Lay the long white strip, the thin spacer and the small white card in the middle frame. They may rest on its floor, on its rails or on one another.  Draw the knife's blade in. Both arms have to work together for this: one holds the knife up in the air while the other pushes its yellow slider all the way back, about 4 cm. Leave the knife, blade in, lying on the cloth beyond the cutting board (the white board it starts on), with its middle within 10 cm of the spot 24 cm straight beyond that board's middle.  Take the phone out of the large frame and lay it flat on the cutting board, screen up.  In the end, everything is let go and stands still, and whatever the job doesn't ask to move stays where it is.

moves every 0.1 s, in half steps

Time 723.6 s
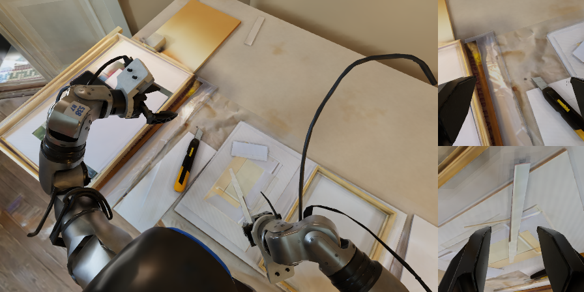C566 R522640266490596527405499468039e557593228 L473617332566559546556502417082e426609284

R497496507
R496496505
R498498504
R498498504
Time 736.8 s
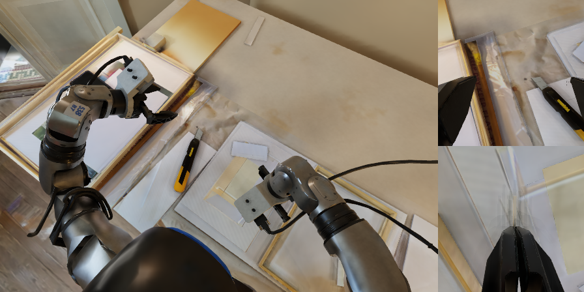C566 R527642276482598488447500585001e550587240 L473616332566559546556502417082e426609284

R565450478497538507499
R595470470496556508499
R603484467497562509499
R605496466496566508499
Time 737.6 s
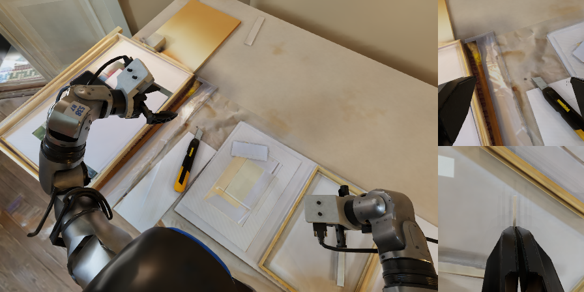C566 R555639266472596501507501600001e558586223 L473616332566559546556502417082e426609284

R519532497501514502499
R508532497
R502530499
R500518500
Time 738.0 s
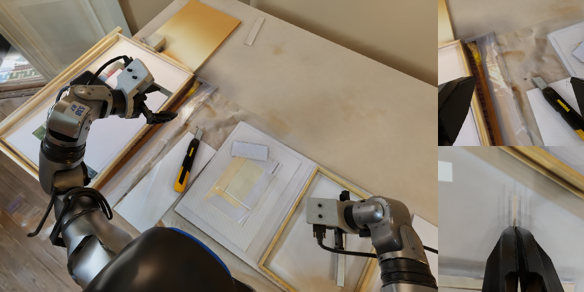C566 R557646266471596503513501599001e558588223 L473616332566559546556502417082e426609284

R503506501
hold
hold
hold
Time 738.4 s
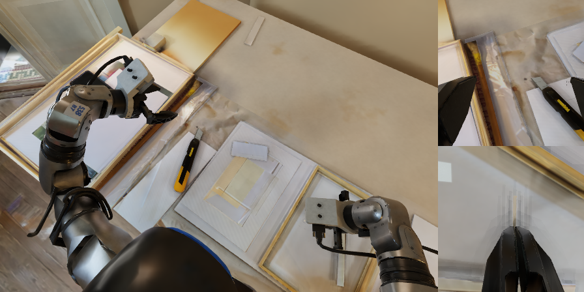C566 R557646266471596503514501599001e558588224 L473616332566559546556502417082e426609284

hold
R502500499497500499515 L519508492498506504500
R502500499497500499515 L536516486496514505500
R502482499499500498510 L575536469490530514492
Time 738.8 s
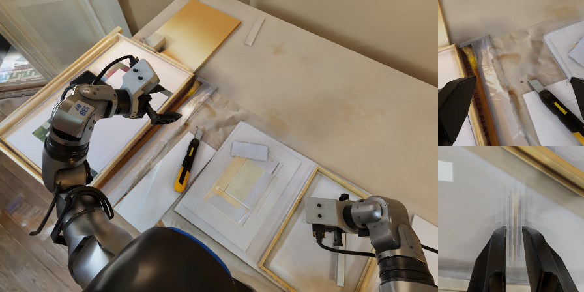C566 R557646266471596502513502599014e558588224 L477617330568560542552502414080e428608286

R500464500 L602554459486540519492
R510444493502514506500 L624568451486550526490
R520434487502528513500 L627586449484554534493
R537438480507548522500 L625592453489556541493e591476540
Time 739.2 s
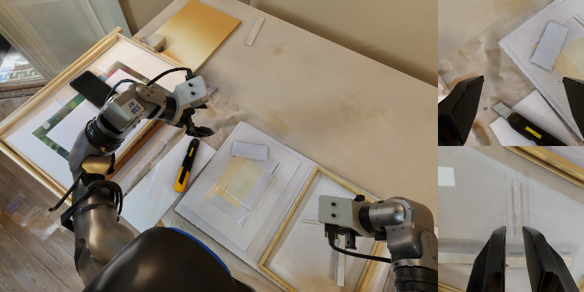C566 R560638264470595504520502598014e558585221 L497624323570569521527502404069e438607292

R550450474510562527500 L618596457494554545500e606474533
R557458470514570529500 L599590465497550543500
R556462468517570529500 L583582474502544539500
R558462468520568527500 L554556488506530527500
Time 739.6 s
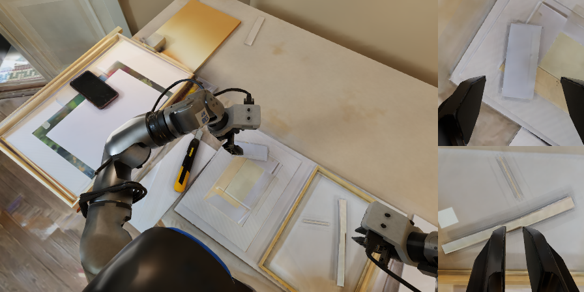C566 R570631258463590524557501582014e558584213 L517638315555584498494501400065e457603297

R560464467522568526500 L538538496506520520500
R562466466525568524500 L518516502504510509500
R561468465528568520500 L511502502504506502500
R555472471527558516500 L506494501
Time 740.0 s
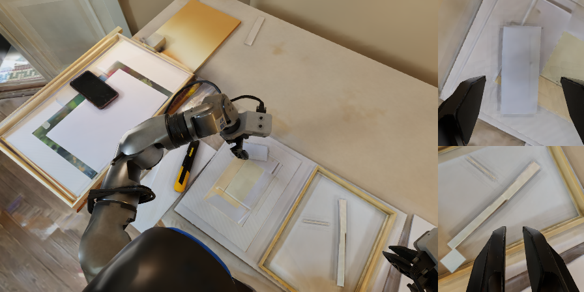C566 R582625251469579553588502548014e557584204 L521644314547588494485502401065e464603297

R547476476525550512500 L507492500
R535482484517536508500 L506492501
R526486488513526506500 L506492501
R514492496508514504500 L506492501
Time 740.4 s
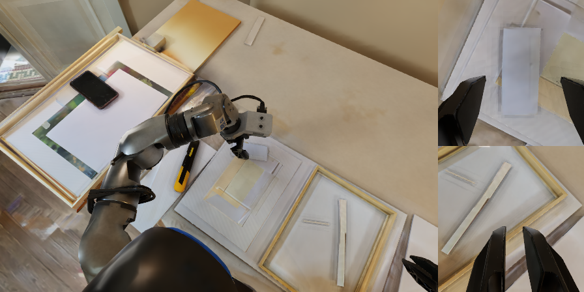C566 R587622248478572565595502530014e556584200 L521643314547588495484503401065e464603297

R508496497506508501500 L504494499
R502498499 L502498499
R500498500 L502498499
hold
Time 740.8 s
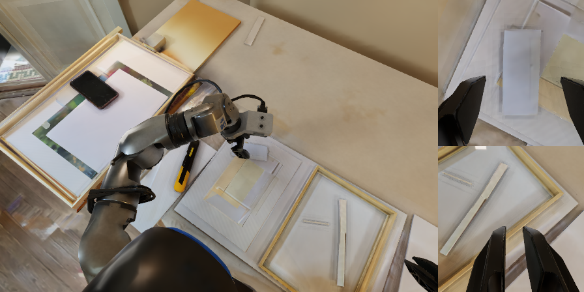C566 R588622248480572567596501528014e556584199 L521643314547588495484503401065e464603297

hold
hold
hold
L502506499
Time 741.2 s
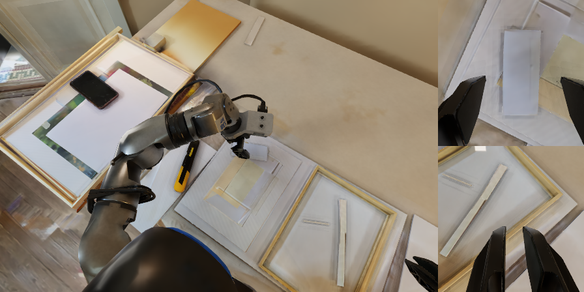C566 R588622248480571567596502527014e556584199 L521643314547588495484503401065e464603297

L503512498503500501500
L504514499
L503516498503502501495
L502516499503502501495
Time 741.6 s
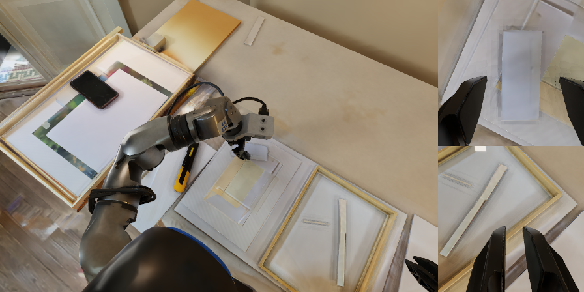C566 R588622248480571567596502527014e556584199 L522645314547588496483505401062e464604297

L502516499
L503516498503502498500
L503516498
L503514498
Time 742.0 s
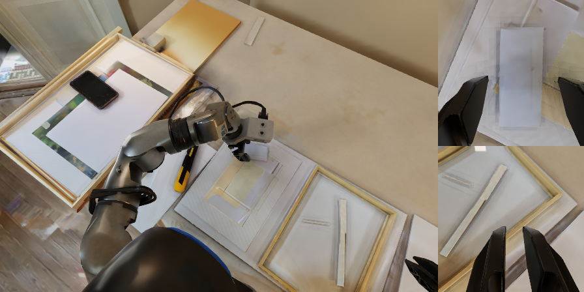C566 R588622248480571567596502527014e556584199 L522648314547588497483506402060e464606297

L503512501
L503516498
L502514499
L500516500
